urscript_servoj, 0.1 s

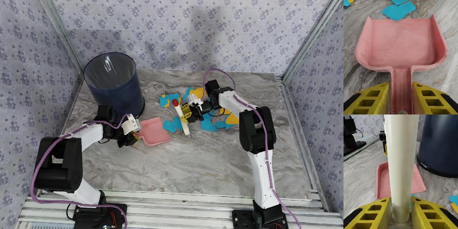R joints 19 137 107 -49 -74 -80, 401 2 103, -26 93 -27, 96 27 1, 23. L joints -1 92 45 -22 37 56, 316 210 46, 29 -58 -76, -89 -46 1, 25. Camera -105 16 884, 55 3 -84, 5 -100 -1
servoj([0.3249, 2.3986, 1.8684, -0.8609, -1.2957, -1.3998]) # right
rq_move(191) # right
servoj([-0.0186, 1.6021, 0.7894, -0.3868, 0.6372, 0.9812]) # left
rq_move(187) # left

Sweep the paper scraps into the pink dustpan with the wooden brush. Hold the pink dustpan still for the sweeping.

servoj([0.4129, 2.4468, 1.9565, -0.9687, -1.2735, -1.4423]) # right
rq_move(255) # right
servoj([-0.0198, 1.6109, 0.7833, -0.3839, 0.6174, 0.9810]) # left
rq_move(255) # left
